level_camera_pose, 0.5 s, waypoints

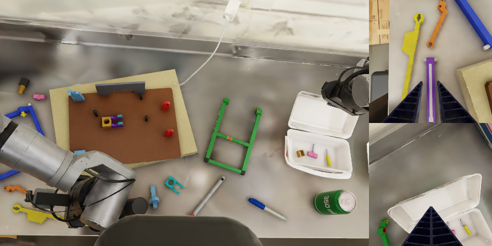R 536 747 341, 20 91 35, 87 0 -50, 0. L -188 854 59, -51 86 2, 3 0 100, 29. Camera 878, 13 94 32, 99 -14 0
R634687335520591535587500450000 L453714265449586502503500600029

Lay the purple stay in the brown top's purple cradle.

L451716265449586502503500600028
